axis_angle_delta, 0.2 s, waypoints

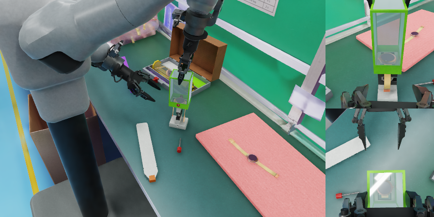R 403 -106 235, -12 13 -99, 71 70 1, 58. L 333 -39 142, 59 -60 -53, -71 -70 0, 77. Camera -64 -776 793, 38 65 -66, 87 -50 0

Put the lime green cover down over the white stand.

right position: 0.0 0.0 0.0; rotation: -0.43 0.26 -0.86 0.1; gripper: 4.3
left position: 0.0 0.0 0.0; rotation: 0.12 0.72 0.68 0.1
